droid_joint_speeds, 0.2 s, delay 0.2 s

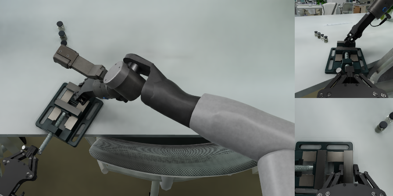R joints 77 1 -97 -61 79 39 3, 500 192 46, 26 56 -78, 90 -43 0, 21. L joints 47 17 -23 -112 -28 -16 -42, 324 282 75, 89 -45 -5, -45 -89 0, 0. Camera 146 -6 867, 38 1 -93, 3 -100 0

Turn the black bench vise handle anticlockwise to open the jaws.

[0.00, 0.00, 0.00, 0.00, 0.00, 0.00, 0.00, 0.80, -0.30, 0.04, 0.14, 0.60, 0.02, -0.30, -0.15, 1.00]
